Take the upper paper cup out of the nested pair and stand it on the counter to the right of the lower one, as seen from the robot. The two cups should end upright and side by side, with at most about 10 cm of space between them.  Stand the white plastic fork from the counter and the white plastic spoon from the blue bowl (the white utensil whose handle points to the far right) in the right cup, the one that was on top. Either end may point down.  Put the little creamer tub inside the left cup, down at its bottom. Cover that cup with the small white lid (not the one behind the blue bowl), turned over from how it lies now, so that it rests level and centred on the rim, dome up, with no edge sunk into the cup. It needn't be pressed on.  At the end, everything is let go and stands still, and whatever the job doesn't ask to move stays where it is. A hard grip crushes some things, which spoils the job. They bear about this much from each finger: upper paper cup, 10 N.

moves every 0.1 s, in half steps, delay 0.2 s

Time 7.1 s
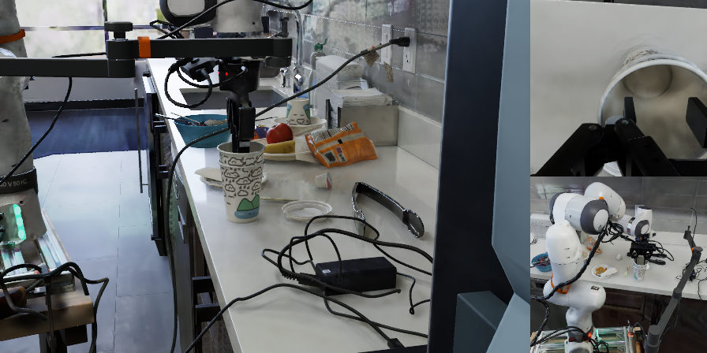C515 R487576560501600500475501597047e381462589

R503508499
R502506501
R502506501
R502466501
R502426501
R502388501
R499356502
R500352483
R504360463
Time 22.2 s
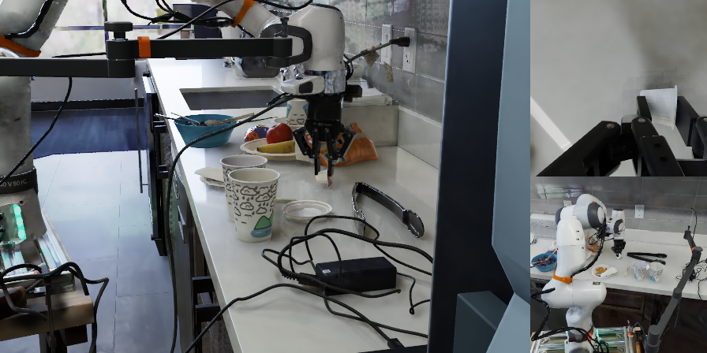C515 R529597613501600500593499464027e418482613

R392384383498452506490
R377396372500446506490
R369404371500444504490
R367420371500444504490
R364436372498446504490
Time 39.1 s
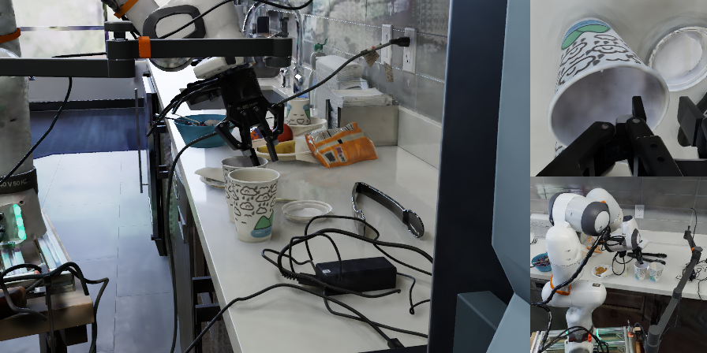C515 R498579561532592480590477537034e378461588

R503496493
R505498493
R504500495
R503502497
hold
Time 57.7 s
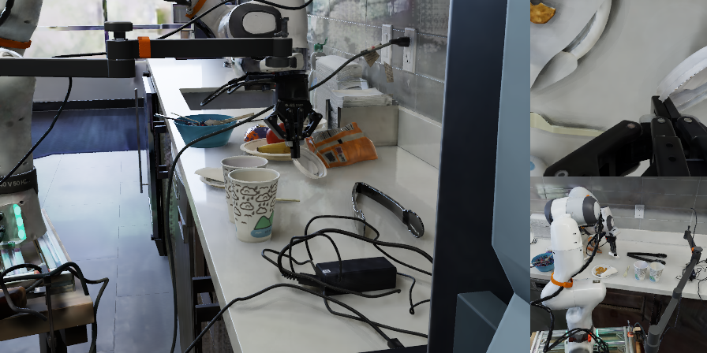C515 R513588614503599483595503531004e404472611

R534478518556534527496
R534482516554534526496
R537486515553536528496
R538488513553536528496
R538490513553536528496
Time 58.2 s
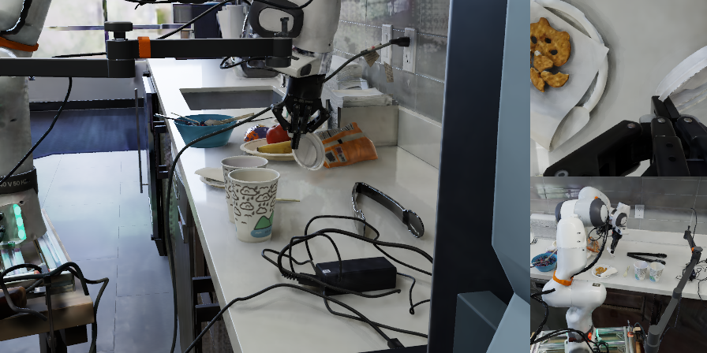C515 R513584620483596524598515512004e412476606

R537492511553536528496
R533494509553536528496
R532496506553538530496
R531500504554538533496
R529504503553538534496
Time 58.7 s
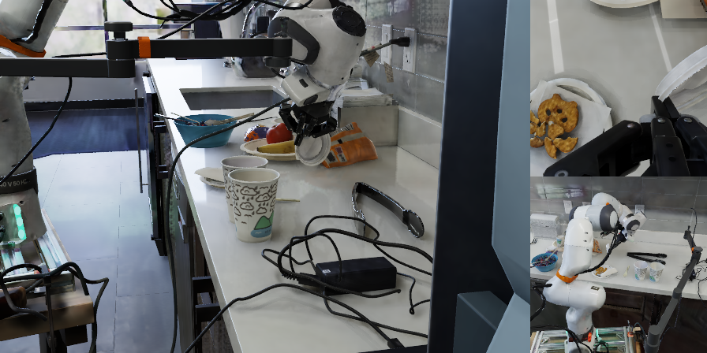C515 R515583627475574563595532499004e423485599

R528508500551538534496
R526510500549538535496
R523510496545536533496
R521510496541532532496
R516516493532526528496
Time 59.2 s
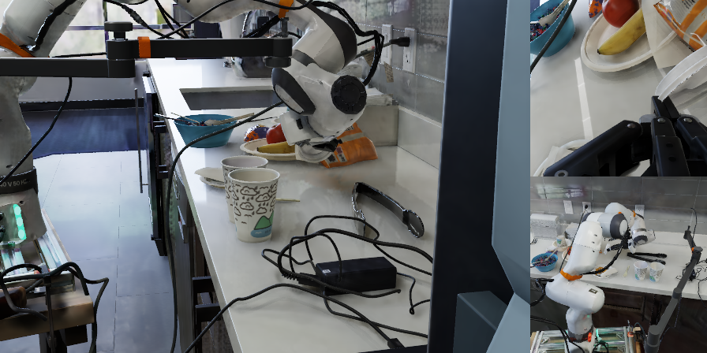C515 R518584631481540590586551496004e431494590

R512522492526522526496
R506528490514516519496
R505532487505510515496
R504524484500506511496
R505512483497504507496
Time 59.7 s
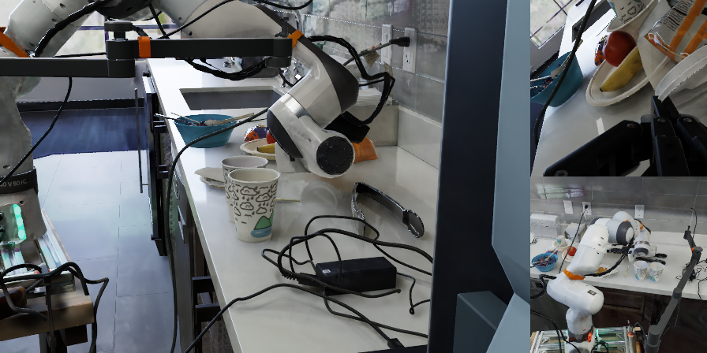C515 R520588633490517598578562497004e435502585

R506504481495504507496
R506502479495504507496
R506502479495504507496
R506502479495504507496
R507502483496504505496
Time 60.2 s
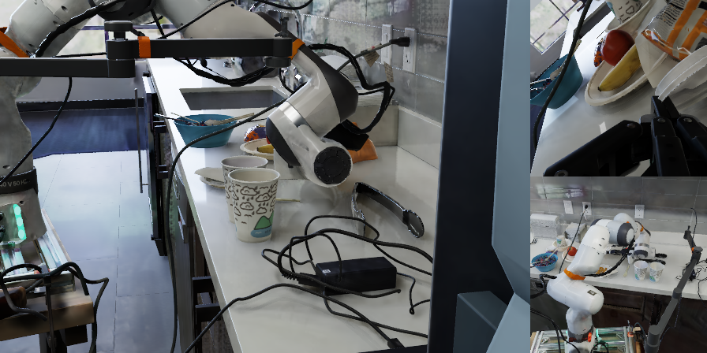C515 R519590633490516598577563498004e436503585

R505502487495502502496
R502502494
hold
R499504502
R498504504
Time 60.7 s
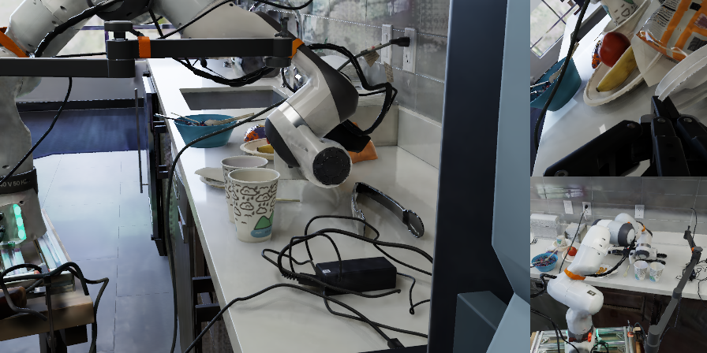C515 R520590631492516598576565496004e436503584

R497504503
R495504502
R496502500
hold
hold
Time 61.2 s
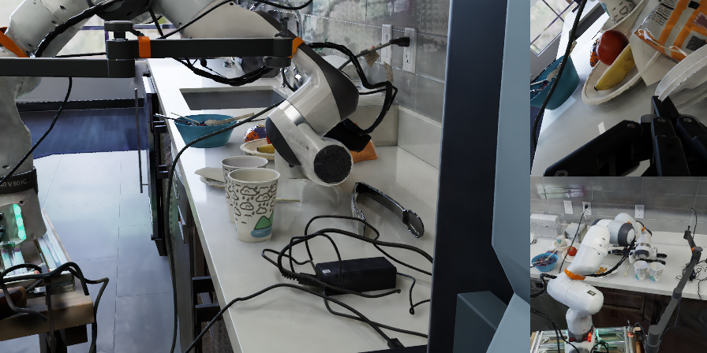C515 R520590631492517598576565495004e435503584

hold
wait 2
R497500501499500502523
R497500501499500502523
R498500499500500500521
R498500499500500500512
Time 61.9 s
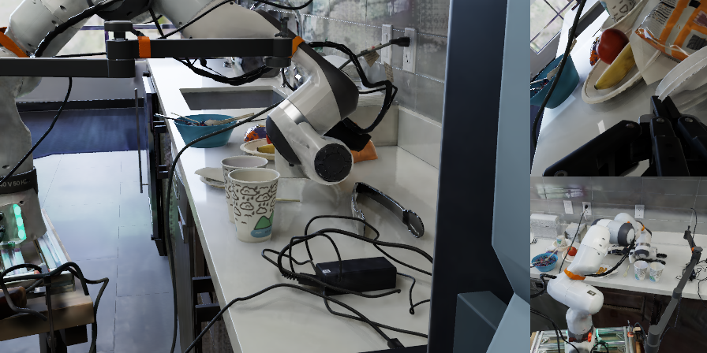C515 R520590631491518598576565495009e435503584

hold
hold
hold
hold
hold
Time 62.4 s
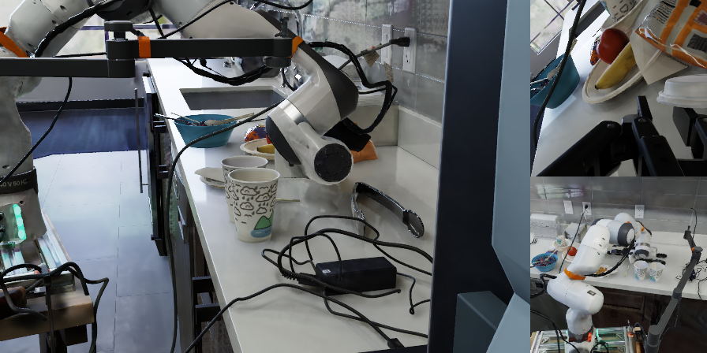C515 R520590631491518598576565495026e435502584

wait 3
R500504489489496495500
R502506479480490490500
R503508465464484481500
R507508455454478475500
R511508451447474472500
R512508449446472469500
R513498458444470469500
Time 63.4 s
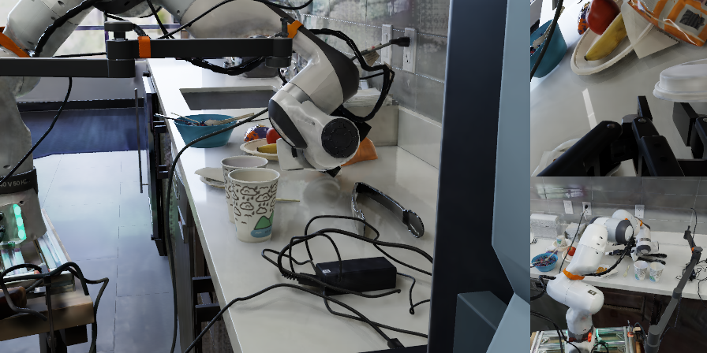C515 R519592625486536592581558489026e433499586

R510488465442468468500
R509470478441468470500
R505456487441468470500
R504456502441470470500
R503462510442472472500
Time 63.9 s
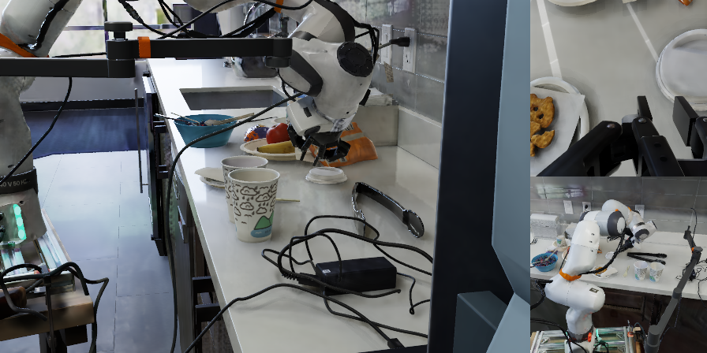C515 R521590617481571567592536487026e428490594

R507478526444472473500
R511494537443474475500
R515508543447476476500
R516516545451478478500
R517518539457480483500
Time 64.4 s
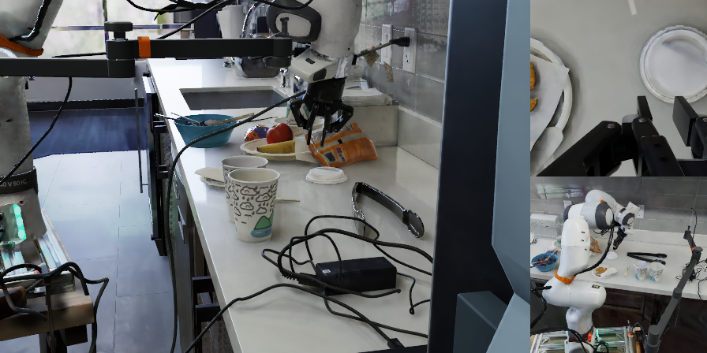C515 R525582620489594531599513496026e418481605

R514516529465484486500
R513514520472488489500
R512512513476490490500
R507512505484494496500
R504512502490498498500
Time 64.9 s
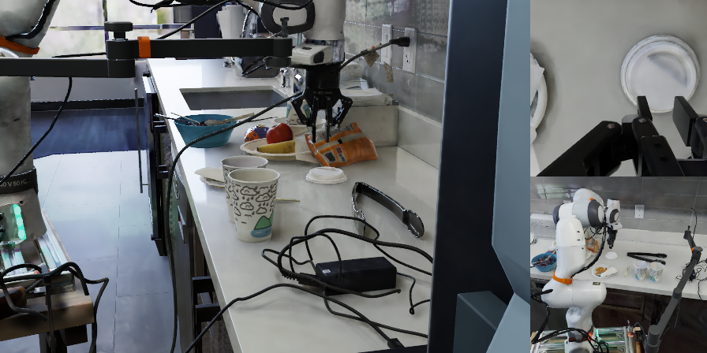C515 R528583628499600505600501507026e415480613

R501512498
R502512496
R499514497
R500512500
R500512500
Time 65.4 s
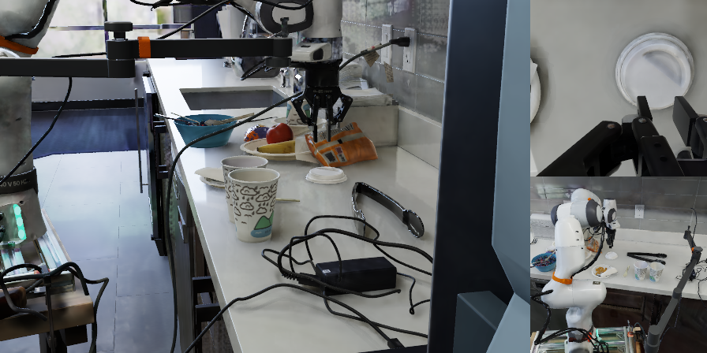C515 R529583629501600500600499509026e414480615

R502510501
R504508502
R504506502
R504502502
R506500502
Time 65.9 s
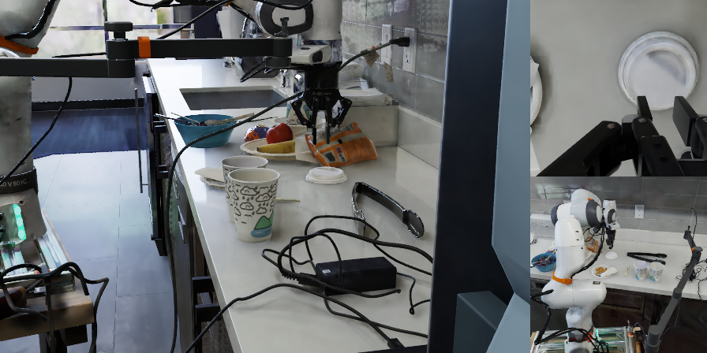C515 R528584628500600500600500508026e415480615

R504498502
R504498502
R504498502
R504498502
hold
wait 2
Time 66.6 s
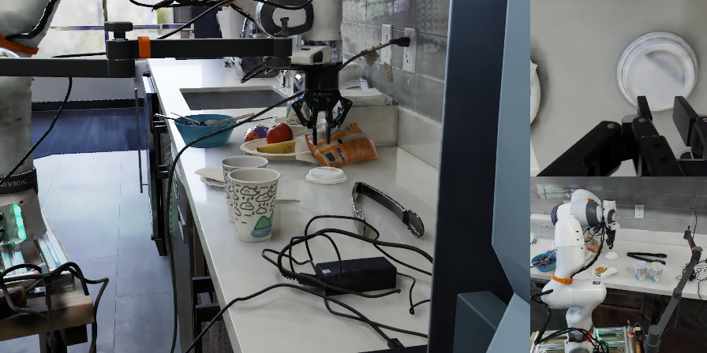C515 R529585628500600500600500508026e415480615

hold
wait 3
R502514501502500501540
R506528502502500501540
R507540503502500501540
R513548505502500501540
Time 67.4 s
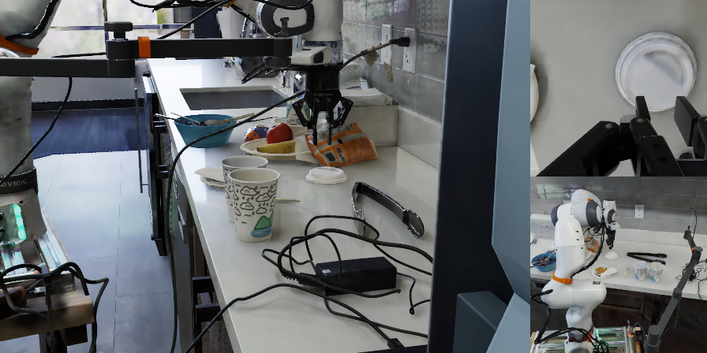C515 R529585628500600499600500508033e415481616

R516552509503500499540
R518552509504500500533
R517550511505500498524
R517546511505502498515
R513532510507502499506
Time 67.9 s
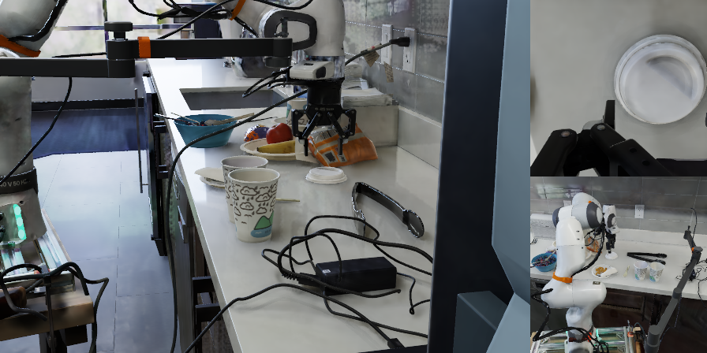C515 R530594628499600497600501509078e419484617

R511526511507502499500
R511524511507502499500
R509522510507502499500
R507518509507502499500
R507518509508502497500
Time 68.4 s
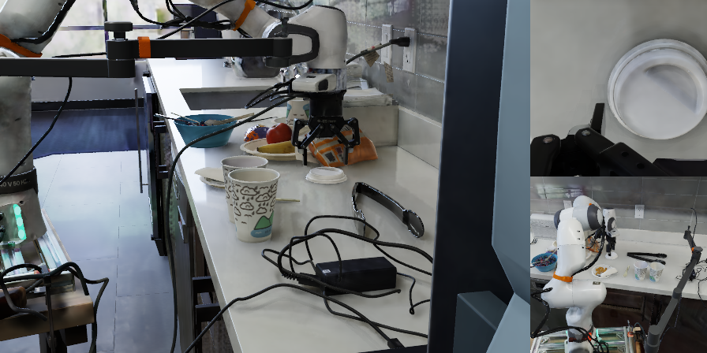C515 R531600629499600496600501509089e421488618

R507518509508502497500
R504518510509502499500
R503520510509502499500
R503516508507500499500
R505510509507500499500
